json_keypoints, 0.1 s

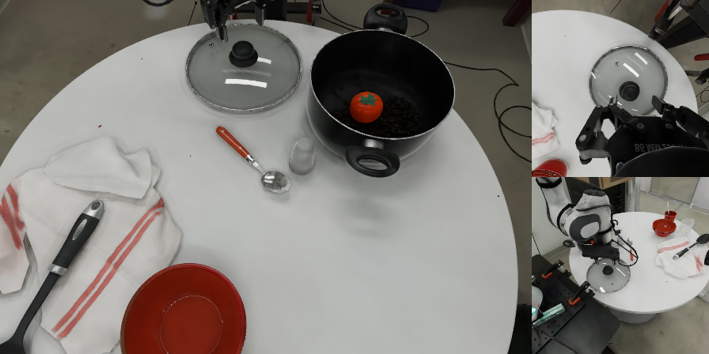R 357 -78 92, -3 1 -100, -53 85 2, 77. Camera 903 -43 549, -45 1 -89, 2 100 0
{"arm": {"points": [360.2, -78.4, 212.3, 382.8, -118.5, 91.4, 331.1, -36.8, 93.3]}}

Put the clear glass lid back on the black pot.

{"arm": {"points": [365.9, -79.5, 208.3, 390.6, -119.8, 88.0, 340.8, -37.8, 88.5]}}
